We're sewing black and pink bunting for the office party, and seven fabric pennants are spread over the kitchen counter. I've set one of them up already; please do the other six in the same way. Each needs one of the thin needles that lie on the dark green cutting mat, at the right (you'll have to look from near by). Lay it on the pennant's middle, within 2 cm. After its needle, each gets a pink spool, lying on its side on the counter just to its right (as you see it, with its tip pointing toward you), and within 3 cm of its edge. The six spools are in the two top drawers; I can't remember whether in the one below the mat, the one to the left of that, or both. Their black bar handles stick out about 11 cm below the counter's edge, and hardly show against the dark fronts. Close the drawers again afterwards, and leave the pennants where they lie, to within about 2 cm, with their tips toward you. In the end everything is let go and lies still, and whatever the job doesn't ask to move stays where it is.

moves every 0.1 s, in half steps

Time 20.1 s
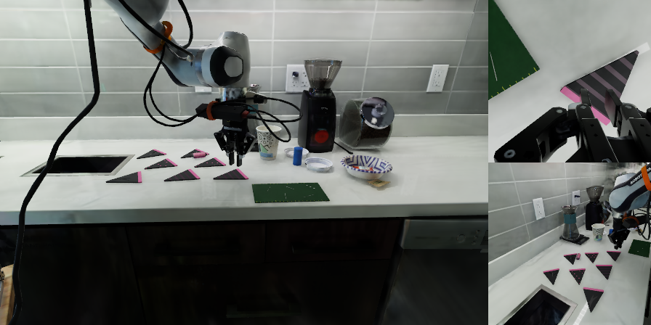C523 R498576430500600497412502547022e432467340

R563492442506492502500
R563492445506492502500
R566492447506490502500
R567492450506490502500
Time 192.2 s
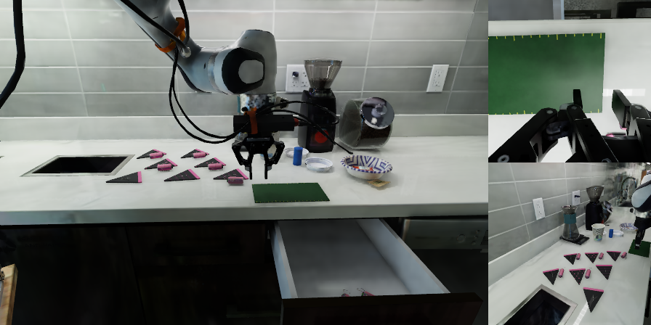C523 R514577408503600500400503498037e432462333

R537490420500494507500
R537490420500496507500
R535488422501496508500
R537488423501496508500
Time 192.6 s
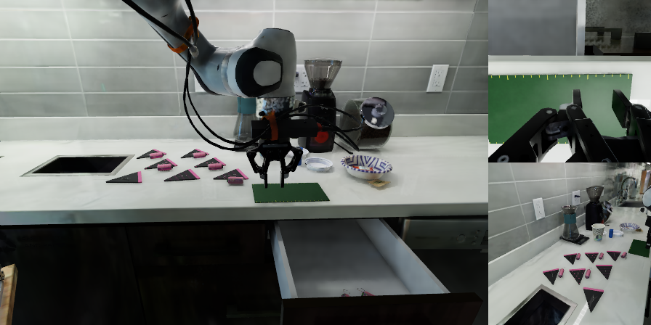C523 R523577396503600499400503497037e435462329

R539488424502494507500
R541486428502494507500
R542490429504496508500
R544494433504496508500
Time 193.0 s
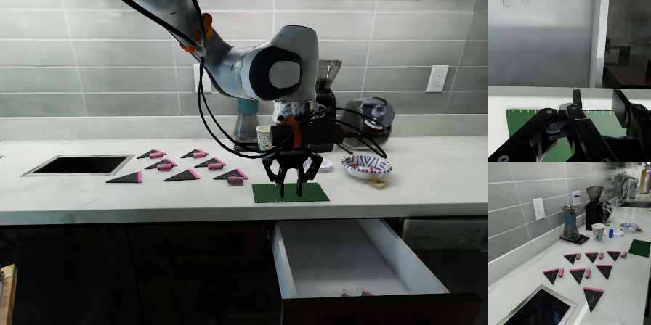C523 R532577384503600498400503495037e438463326

R546502434504496508500
R546512437504494508500
R548526441504494508500
R549534444504496508500
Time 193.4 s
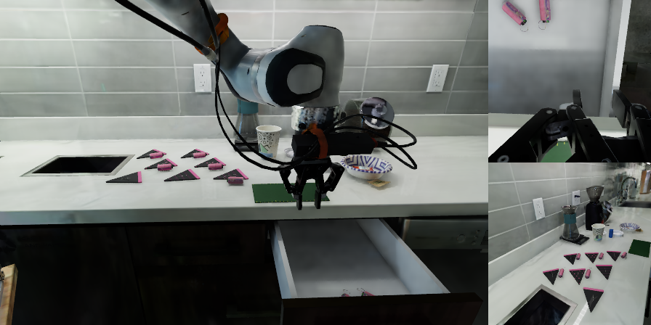C523 R539578374503600498400503494037e441464323

R549542447504496508500
R552546449505496506500
R553548452505496506500
R556548452506496505500
